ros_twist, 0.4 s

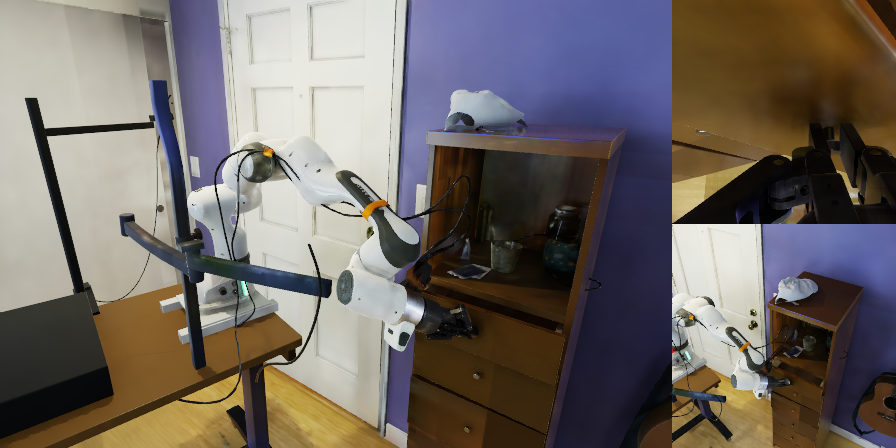R 770 260 -446, 37 81 -45, 62 15 77, 14. Camera 1202 -466 77, -75 58 -31, 61 79 0

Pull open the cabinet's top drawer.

twist: {linear: {x: 0.025, y: -0.099, z: 0.000}, angular: {x: -0.04, y: -0.05, z: -0.07}}
gripper: {position: 0.000}
